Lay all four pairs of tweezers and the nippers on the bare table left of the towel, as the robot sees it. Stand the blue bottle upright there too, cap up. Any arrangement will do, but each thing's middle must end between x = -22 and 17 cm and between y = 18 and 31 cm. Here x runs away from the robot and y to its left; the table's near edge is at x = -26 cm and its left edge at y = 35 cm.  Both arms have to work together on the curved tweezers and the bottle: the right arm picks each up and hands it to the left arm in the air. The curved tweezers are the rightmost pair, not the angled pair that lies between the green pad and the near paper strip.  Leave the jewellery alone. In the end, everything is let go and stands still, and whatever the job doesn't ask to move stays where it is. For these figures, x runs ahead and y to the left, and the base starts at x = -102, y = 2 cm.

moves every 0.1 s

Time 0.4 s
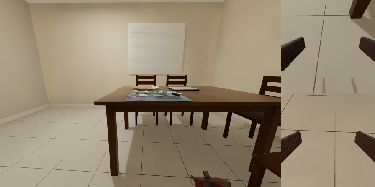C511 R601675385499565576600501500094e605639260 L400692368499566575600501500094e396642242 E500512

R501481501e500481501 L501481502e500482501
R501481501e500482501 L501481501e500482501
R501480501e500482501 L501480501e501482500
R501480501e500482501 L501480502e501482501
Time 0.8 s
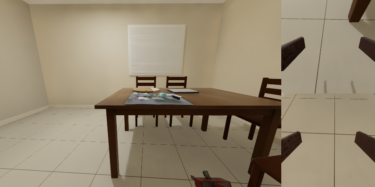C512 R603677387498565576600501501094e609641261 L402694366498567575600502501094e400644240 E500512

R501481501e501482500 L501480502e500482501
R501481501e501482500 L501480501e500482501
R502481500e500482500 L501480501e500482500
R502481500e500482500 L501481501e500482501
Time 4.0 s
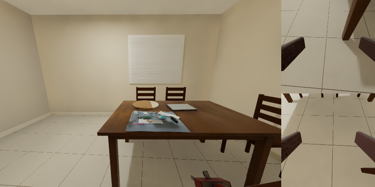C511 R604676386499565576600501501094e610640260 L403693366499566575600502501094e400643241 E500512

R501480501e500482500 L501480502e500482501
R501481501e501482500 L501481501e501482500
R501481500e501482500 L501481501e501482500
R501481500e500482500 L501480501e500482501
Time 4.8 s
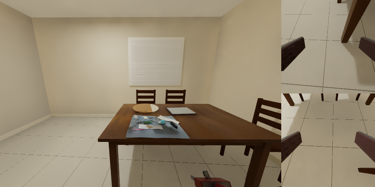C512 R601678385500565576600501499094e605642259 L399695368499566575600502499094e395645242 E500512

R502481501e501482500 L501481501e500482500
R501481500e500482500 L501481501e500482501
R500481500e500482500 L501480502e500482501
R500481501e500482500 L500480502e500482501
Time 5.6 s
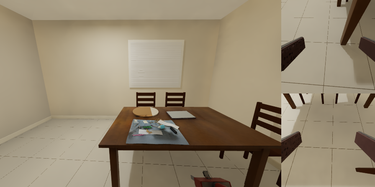C511 R602674386500565576600501499094e606638260 L401691369500566575600502499094e396641244 E500512

R501481500e501482500 L501480501e500482501
R501488501e501488500 L501486501e500488500
R501495501e500495500 L501493501e500495501
Re500498500 L501498502e500498501
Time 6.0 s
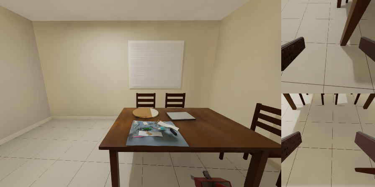C512 R604675384500565576600501499094e608638259 L402692368500566575600501499094e398641242 E500512

Re500498500 L501498502e500498501
Re500498500 L501497501e500498501
Re500498500 L501497501e501498500
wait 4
R500492500e500492500 L500493500e500492500
R500485500e500485500 L500485500e500485500
R500482500e500482500 L499482500e500482500
R500482500e500483500 L500483500e500482500
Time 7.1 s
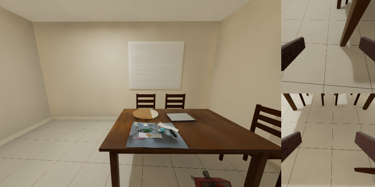C511 R606679386500565576600501499094e609643260 L404696370500566575600501499094e399646244 E500512

R500482500e500482500 L500482500e500482500
R500482500e500482500 L500482500e500482500
R500482500e500482500 L500482500e500482500
R500482500e500482500 L500482500e500482500
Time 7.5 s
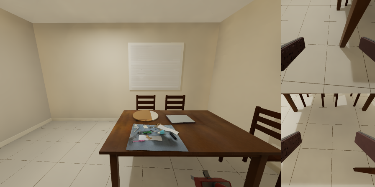C511 R601674384500565576600501498094e604638258 L400690369500566575600501498094e394641243 E500512

R500482500e500482500 L500482500e500482500
R500482500e500483500 L500482500e500483500
R500489500e500490500 L500489500e500490500
R500496500e500496500 L500496500e500496500
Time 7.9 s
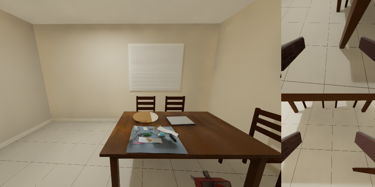C512 R601679384500565576600501498094e603643258 L399695370500566575600501498094e393646244 E500513

Re500499500 Le500499500
Re500499500 Le500499500
Re500499500 Le500499500
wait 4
E529686
E529686
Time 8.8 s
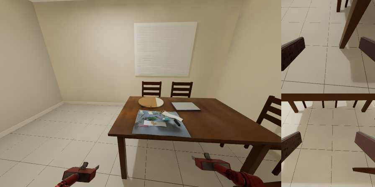C520 R608679376505565576600501493094e604643251 L406695373505566575600501493094e393646248 E504524

E511642
E500572
E500518
hold
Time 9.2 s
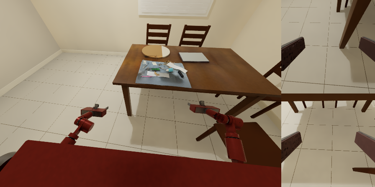C549 R616670368507565576599501489094e607634243 L414686372507566575599501490094e397637247 E506549

hold
R494496497499495498460 L505496499498501501460
R488493495498490497460 L510491499496503502460
R478488491495482495469 L519483499492505503460
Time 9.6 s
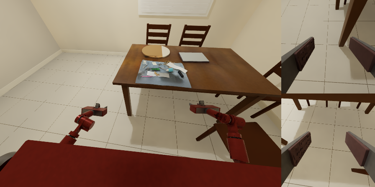C549 R612668366501567575600498501056e611633243 L417684371507570571599503487053e397636251 E506549

R471483487494476493488 L525478497489506504460
R469481485494475493495 L527476496489507504472
R469481486493474492500 L527476497489507504489
R469480486493473492500 L528475497489507504500
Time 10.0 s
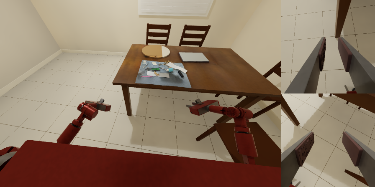C549 R598660360481575564591489540049e619629250 L428674369509582557597506476020e400634266 E506549

R469481486494474493500 L527475498489506504500
R469480486494474492500 L528475497489507504500
R469480486493474492500 L528475497489507504500
R469480486494474492500 L528475497488507504500
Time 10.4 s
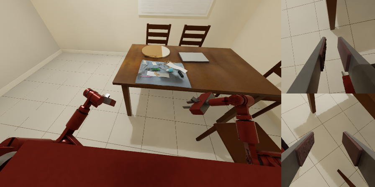C549 R585652354469583546567485573049e623622263 L439665368508591541594507466019e408627283 E506549

R468480486494473492500 L529474497488507504500
R467480486493473492500 L529474498489507504500
R469480487494474493500 L528475498489507504500e516468537
R469480486494474493500 L527474497489507504500e514464536
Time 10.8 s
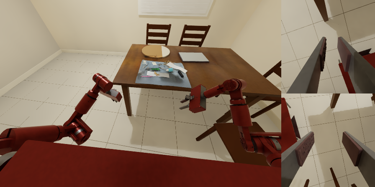C549 R572645347465591523531488594049e619612278 L451655366506597523589505455019e418614299 E506549

R468480486493474492500 L526474497489507504500
R469480487494474492500 L527475497489507504500
R469480486494474493500 L527475496489507504500
R474483488495479494500 L523479497492506503500e513460522
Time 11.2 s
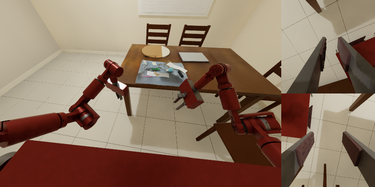C549 R559637341471596502493496600048e609601292 L463645364501600506584502446019e427599310 E506549

R479486491496483495500e470483517 L519482498493505502500e507464519
R486491494497489497500e475491509 L511488500495503502500
R491494496498494498500 L508492500
R497497498500497499500 L503497499
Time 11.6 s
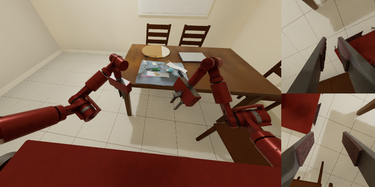C549 R554634339475597494478500598048e601596296 L467641364499600500582501443019e429589315 E506549

R498499500 Le496494504
Le495494504
hold
hold
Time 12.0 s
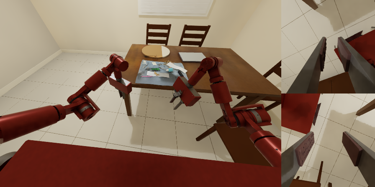C549 R554633339475597495478500597048e601596296 L467641364499600500582501442019e428589316 E506549

hold
B505499500
B510498500
B515497500
B518496500
B518495500
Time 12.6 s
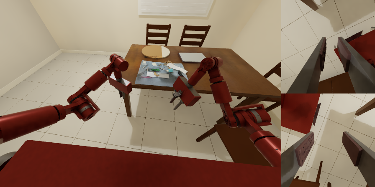C549 R555634340475597494477500597048e602597298 L468642364499600500582501443019e429590316 E506549

B518495500
B518494500
B518495500
B518495500
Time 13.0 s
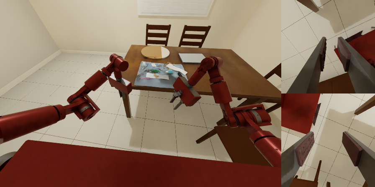C548 R552629343475597494477500597048e599592301 L465637367499600500582501443019e426585319 E506549

B518495500
B517495500
B517495500
B517495500
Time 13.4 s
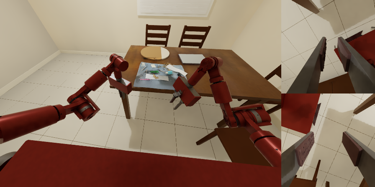C548 R555635340475597495478500598048e603598297 L469643365499600500582501442019e430591317 E506549

B518495500
B518495500
B518494500
B518494500
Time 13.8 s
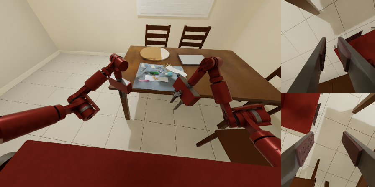C549 R552634336475597494477500597048e600597293 L465642360499600500582501443019e427590311 E506549

B518494500
B518495500
B518495500
B518495500
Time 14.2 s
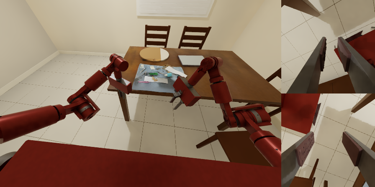C549 R556637340475597495479500598048e603600297 L470645366499600500581501442019e430593318 E506549

B517495500
B517495500
B517495500
B518495500
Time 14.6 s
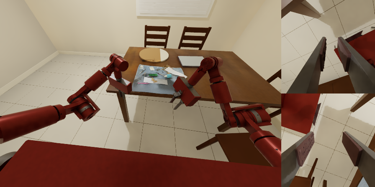C548 R553631345475597495478500598048e600594301 L466638370499600500581501442019e427586322 E506549

B518495500
B518495500
B518495500
B518495500
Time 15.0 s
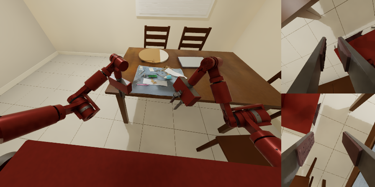C548 R557632338475597495478500597048e604595295 L470640363499600500582501442019e431587315 E506549

B518495500
B518495500
B518495500
B518495500
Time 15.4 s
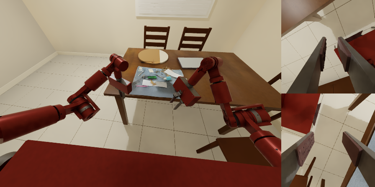C549 R552635340475597495477500597048e599598297 L465643364499600500582501443019e426591316 E506549

B518495500
B518494500
B517494500
B517494500
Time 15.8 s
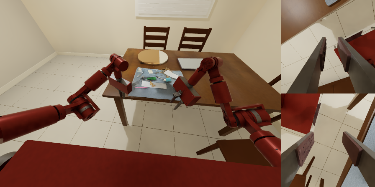C549 R558632338475597495478500597048e606595295 L471640363499600500582501442019e433588315 E506549

B517495500
B518495500
B518495500
B518495500
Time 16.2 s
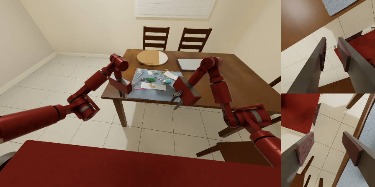C549 R553630342475597494476500597048e601593300 L466638366499600500582501443019e428586317 E506549

B518495500
B518495500
B518495500
B518495500
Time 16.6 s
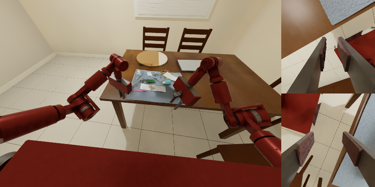C548 R553632340475597495477500597048e601595298 L466640365499600500582501443019e428587316 E506549

B518495500
B518495500
B518495500
B518495500
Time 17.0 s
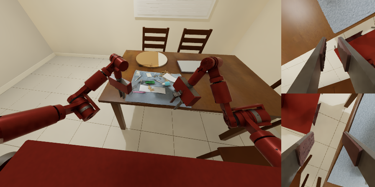C548 R553634341475597495477500597048e600597299 L466642366499600500582501443019e427589317 E506549

B517495500
B517495500
B517495500
B518495500
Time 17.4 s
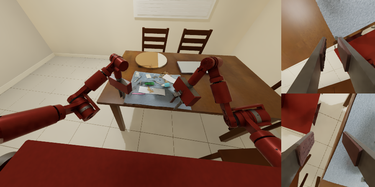C549 R554628343475597495478500597048e601591300 L467636368499600500582501442019e428584319 E506549

B518494500
B518494500
B518494500
B518495500
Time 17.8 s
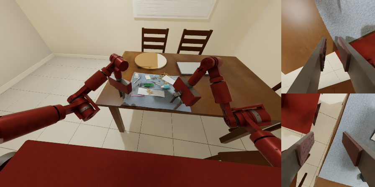C549 R556632339475597495477500597048e604595297 L469640364499600500582501443019e431588315 E506549

B518495500
B518495500
B518495500
B518495500
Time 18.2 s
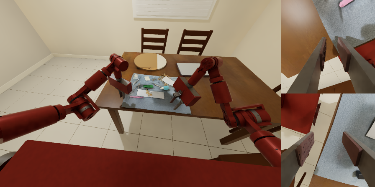C549 R553634340475597495478500597048e600597297 L466642364499600500582501442019e427590316 E506549

B517495500
B517495500
B517495500
B518495500
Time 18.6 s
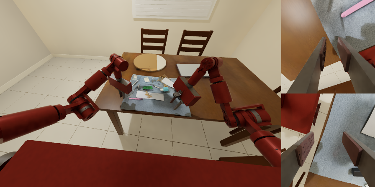C548 R554632340475597495477500597048e601595297 L467640364499600500582501443019e428588316 E506549

B518495500
B518495500
B518495500
B518495500
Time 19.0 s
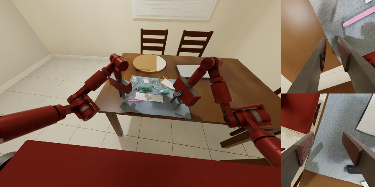C549 R553633341475597495477500597048e600596299 L466641366499600500582501443019e427589317 E506549

B518495500
B518495500
B518495500
B518495500
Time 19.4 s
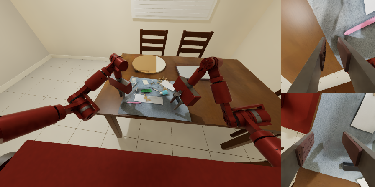C549 R551633342475597494477500597048e598596299 L464641366499600500582501443019e425589317 E506549

B517494500
B517494500
B517495500
B518495500
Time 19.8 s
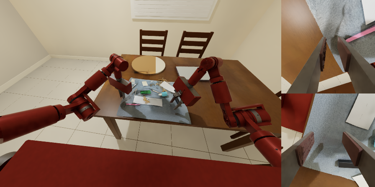C549 R554636340475597495477500597048e601599297 L467644364499600500582501443019e428591316 E506549

B518495500
B518495500
B518495500
B518495500
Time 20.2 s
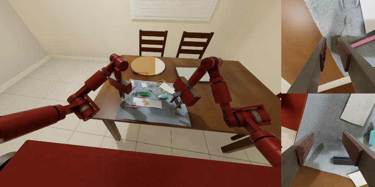C549 R554633340475597495478500598048e602596297 L468641365499600500582501442019e429589316 E506549

B518495500
B518495500
B518495500
B518495500
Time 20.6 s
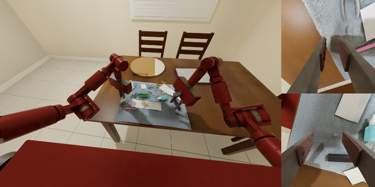C548 R555632341475597495478500598048e603595298 L469640366499600500582501442019e430588318 E506549

B518495500
B518494500
B517494500
B517494500
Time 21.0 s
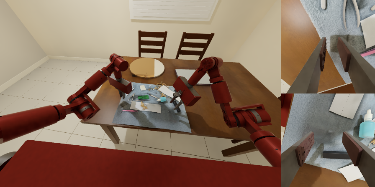C549 R551634337475597495478500597048e598597294 L464642361499600500582501442019e425589313 E506549

B517495500
B518495500
B518495500
B518495500
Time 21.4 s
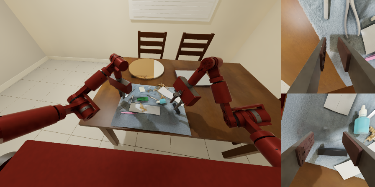C549 R554633338475597495478500598048e601596295 L467641364499600500581501442019e428589315 E506549

B518495500
B518495500
B518495500
B518495500
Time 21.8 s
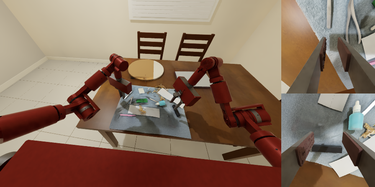C549 R558633339475597495478500598048e605596296 L471641364499600500581501442019e432588316 E506549

B518495500
B517495500
B517495500
B517495500
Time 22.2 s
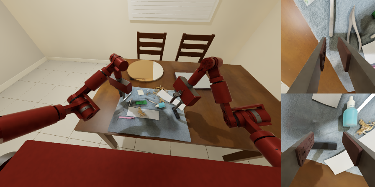C550 R555630336475597495477500597048e602593293 L468638360499600500582501443019e429586312 E506549

B518495500
B518495500
B518495500
B518495500
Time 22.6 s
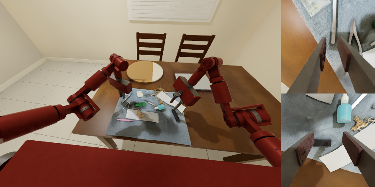C549 R555633340475597495478500598048e602596297 L468640365499600500582501442019e429588316 E506549

B518495500
B518494500
B513496500
B508497500
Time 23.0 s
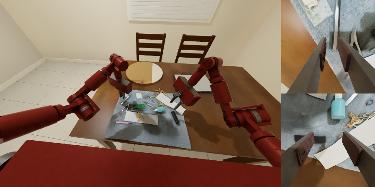C549 R552635339475597494475500597048e600598297 L464643361499600500583501445019e427590311 E506549

hold
hold
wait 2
L505497502499502500500
L511496504499503500500
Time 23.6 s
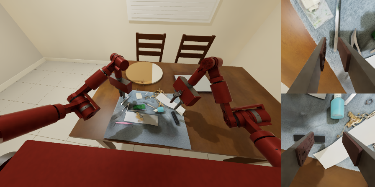C549 R552635339475597494475500597048e600598297 L465642362499600499583500444019e427589312 E506549

L511508503
L508522502500502500500e498498502
L504520500e494498503
L501512500
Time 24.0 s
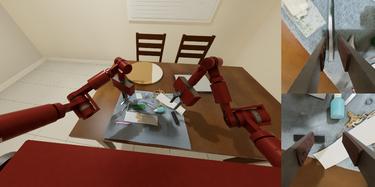C549 R552635339475597494475500597048e600598297 L469648362500600499581500441019e428588313 E506549

L501505500
hold
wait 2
L500501500
L500503500
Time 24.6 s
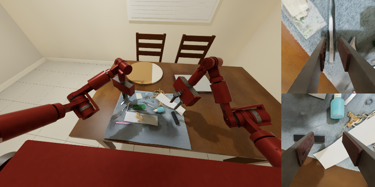C549 R552635339475597494475500597048e600598297 L469650362500600499581500441019e427588313 E506549

L499504500
L500503500
L500503500e494495504
L500505500e492494505
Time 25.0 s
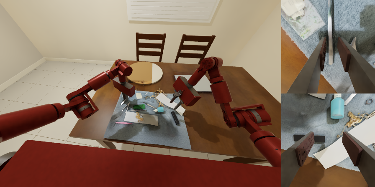C549 R552635339475597494475500597048e600598297 L469652362500600499581500441019e426588313 E506549

L499505500
L500503500
L500502500
L500503500
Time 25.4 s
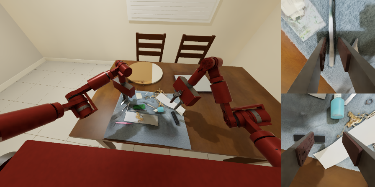C549 R552635339475597494475500597048e600598297 L469653362500600499581500441019e425587313 E506549

L500504500
L500504500e495495503
L500504500e495494504
L500500500
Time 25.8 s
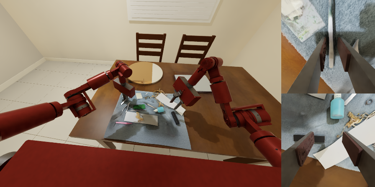C549 R552635339475597494475500597048e600598297 L469653362500600500581500441019e424586314 E506549

L500500500
L499500500
L499499500
L500499500
